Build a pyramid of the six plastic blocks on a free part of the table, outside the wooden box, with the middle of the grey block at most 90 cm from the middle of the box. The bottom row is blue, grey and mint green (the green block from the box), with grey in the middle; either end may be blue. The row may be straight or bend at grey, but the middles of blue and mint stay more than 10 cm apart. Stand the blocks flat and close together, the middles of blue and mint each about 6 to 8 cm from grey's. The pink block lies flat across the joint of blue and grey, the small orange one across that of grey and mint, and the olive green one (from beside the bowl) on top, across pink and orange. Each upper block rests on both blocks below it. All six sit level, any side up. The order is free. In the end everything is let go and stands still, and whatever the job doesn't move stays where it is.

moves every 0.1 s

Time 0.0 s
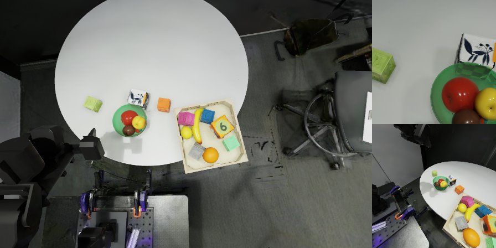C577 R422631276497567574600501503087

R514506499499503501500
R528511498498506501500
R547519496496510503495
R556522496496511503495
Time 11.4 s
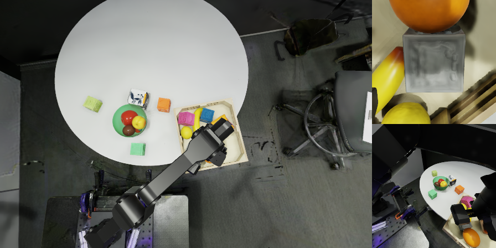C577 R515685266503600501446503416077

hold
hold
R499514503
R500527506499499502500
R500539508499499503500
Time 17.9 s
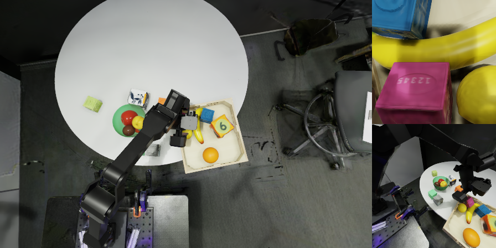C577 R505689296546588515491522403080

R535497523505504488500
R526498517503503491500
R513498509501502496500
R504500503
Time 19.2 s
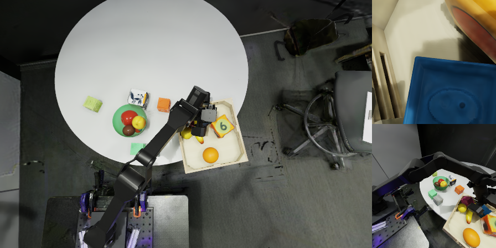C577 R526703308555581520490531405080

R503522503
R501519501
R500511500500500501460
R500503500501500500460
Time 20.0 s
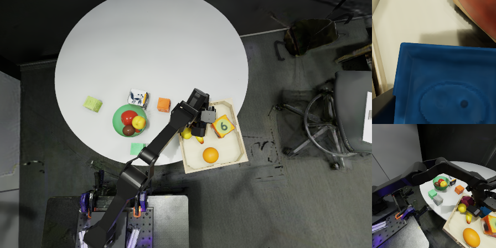C577 R526709309554581522490531406051

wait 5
R501496501
R502492502
R502482501500500499490
R500474500500500498490
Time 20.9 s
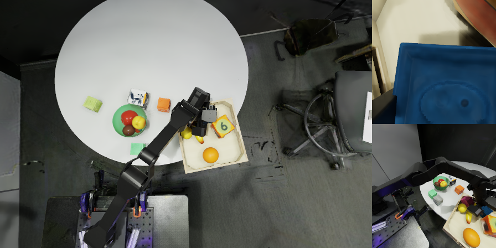C577 R527705309554582521490531405050

R499460500503500497490
R499451500507500498490
R485454486506498499490
R471460473503496500490
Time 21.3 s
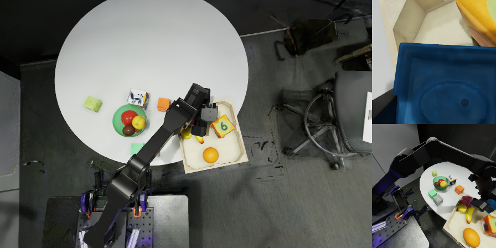C577 R523688305555579527492537407050

R459482461498494501490
R454498456495493502490
R451508454495492501490
R451511455496492501490
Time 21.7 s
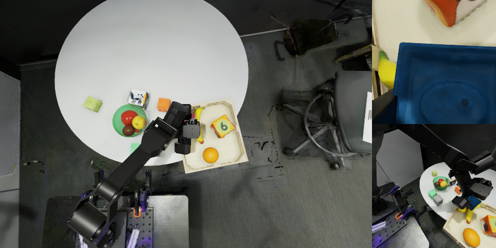C577 R505686288551582528501532405050

R451514456498492500490
R453515457500493500490
R458521462500493499490
R463526468500494500490
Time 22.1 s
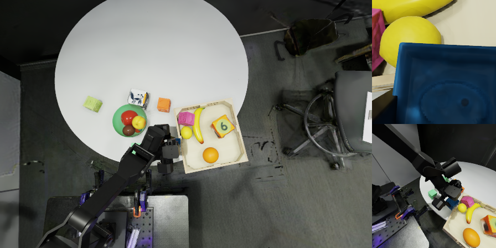C577 R487693271548582531510530405050

R476532482500497500490
R486538494
R494531500
R498523500
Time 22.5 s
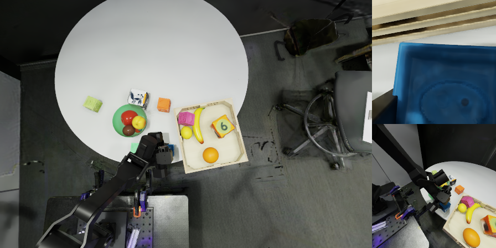C577 R481706268547582532512530406050

R500516501
R501514501
R501507501
hold
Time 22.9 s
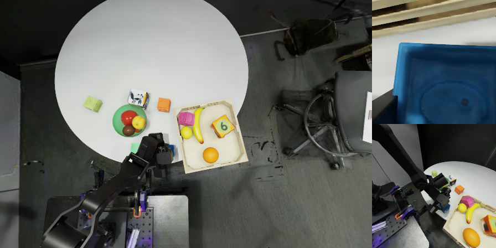C577 R481710268548582533512531406049

hold
hold
R500501501501500500527
R500501500501500500527
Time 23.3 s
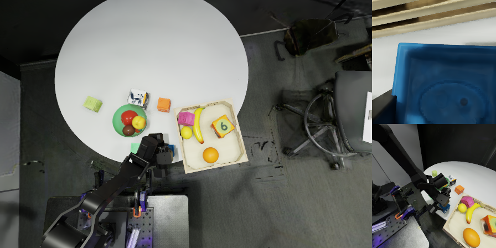C577 R481710268548582533512531406061

R500501500500500500525
hold
hold
hold
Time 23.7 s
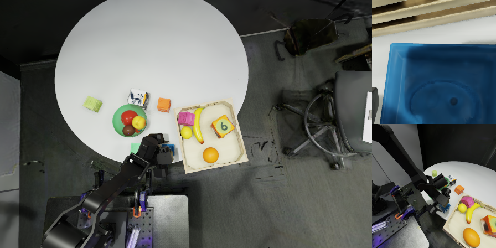C577 R481710268547582533512531406076

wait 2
R500485500
R500472500
R499456505500498500500
R498449509499497500500
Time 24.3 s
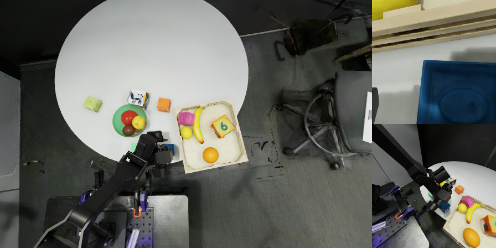C577 R481698269547582533513531406076

R496460521494485499500
R494478530488473498500
R493488538485467498500
R493490541485468498500
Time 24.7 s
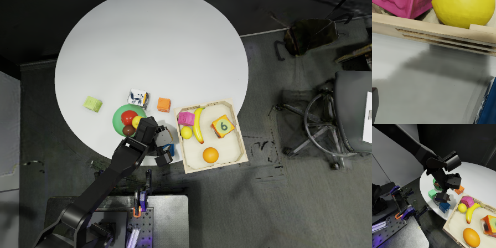C577 R479689282536587535546516413076

R493491543487468497500
R492493543487468498500
R493494543489467498500
R493495543491466498500
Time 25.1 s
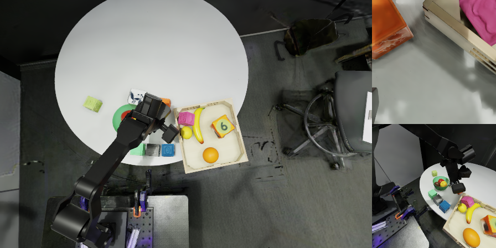C577 R476687299521592534581503441076

R492496543492466498500
R493497541491467498500
R494498533493474499500
R495498525495479499500
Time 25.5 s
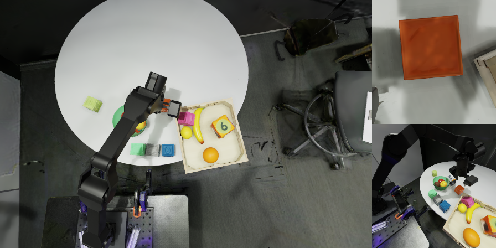C577 R473686314508595530598498479076

R497500513497489500500
R500499504
hold
hold
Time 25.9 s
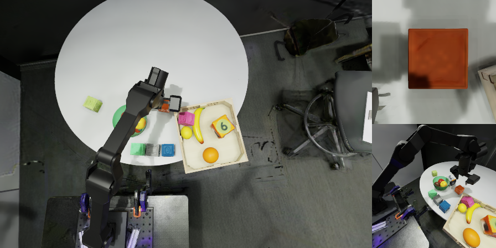C577 R473686317506596529599498485076

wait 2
R500513505
R500526509501499501500
R500539511
R501541513500498502500
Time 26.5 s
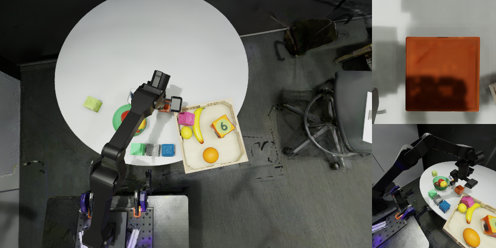C577 R473697320504595529599500486076

R501534512
R501526509
R501519507
R501516506
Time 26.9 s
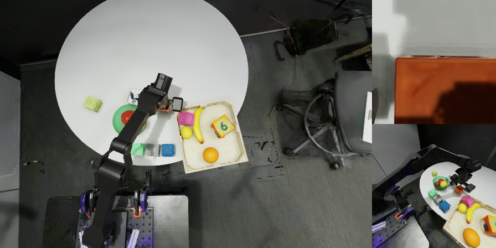C577 R473708323503596529599501487076

R501509503500500499460
R501502501500500499460
R499500500500500500460
R500500500500500500460
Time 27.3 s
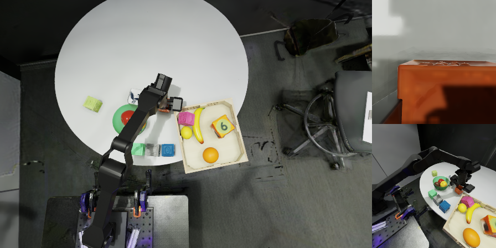C577 R473709323503596529599501487043

R500500500500500500460
R500499500500500500460
R500500500500500500460
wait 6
R500486499501500499490
R500472499503500498490
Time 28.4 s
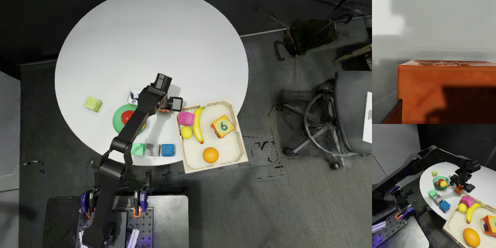C577 R473706323504595530599500487043

R497455493505500496490
R495445486507500495490
R488454468502499499490
R482465453497498502490
